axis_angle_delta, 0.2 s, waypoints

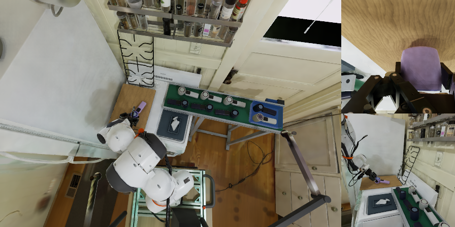R 452 299 75, 64 -30 -71, 43 91 0, 56. Camera 132 -7 1152, 31 3 -95, 6 -100 -1

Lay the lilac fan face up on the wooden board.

position: 1.7 0.7 -0.5; rotation: -0.50 -0.85 0.14 3.7; gripper: 1.6
